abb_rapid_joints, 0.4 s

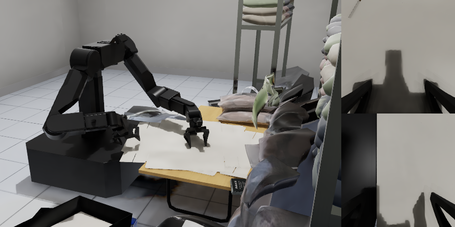R joints 3 44 28 -118 -3 61 30, 207 -147 19, 12 55 -83, 93 23 28, 99. L joints 41 2 -33 49 17 -32 -46, 558 -63 16, 34 -53 -78, -85 -53 0, 79. Camera 1005 -1658 793, -33 88 -34, 94 35 0
T_ROB_R: MoveAbsJ [3.2,44.5,27.5,-118.3,-2.9,60.5,30.1], vmax, fine, tool0;
T_ROB_R: g_MoveTo 99.3;
T_ROB_L: MoveAbsJ [40.9,2.1,-33.2,49.3,17.0,-32.3,-46.3], vmax, fine, tool0;
T_ROB_L: g_MoveTo 79.4;

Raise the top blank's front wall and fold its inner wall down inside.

T_ROB_R: MoveAbsJ [-0.3,41.9,29.3,-112.9,0.1,61.7,27.1], vmax, fine, tool0;
T_ROB_L: MoveAbsJ [40.7,1.9,-33.2,49.3,17.0,-31.9,-47.3], vmax, fine, tool0;
T_ROB_L: g_MoveTo 79.8;
